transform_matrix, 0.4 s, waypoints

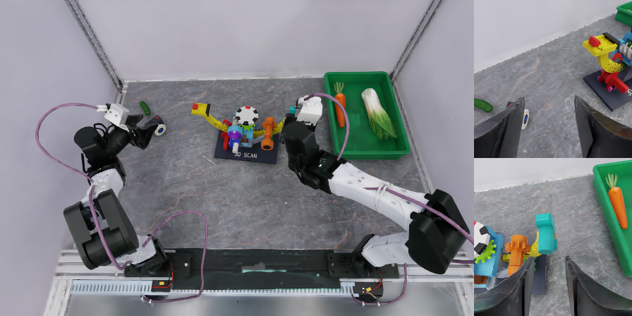R 355 -109 229, 97 -8 -24, -10 -99 -8, 33. L 383 332 219, 83 -56 -1, -56 -83 -3, 55. Camera -149 24 948, 48 4 -88, 1 -100 -4
right matrix: 0.228 -0.103 0.968 0.355 -0.102 -0.991 -0.081 -0.109 0.968 -0.080 -0.236 0.229; gripper: 0.033
left matrix: -0.009 -0.556 0.831 0.383 -0.028 -0.831 -0.556 0.332 1.000 -0.029 -0.008 0.219; gripper: 0.055

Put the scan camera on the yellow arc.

right matrix: 0.220 0.038 0.975 0.356 -0.220 -0.972 0.087 -0.167 0.950 -0.233 -0.206 0.237
left matrix: 0.221 -0.506 0.834 0.435 -0.169 -0.862 -0.479 0.371 0.961 -0.035 -0.276 0.183
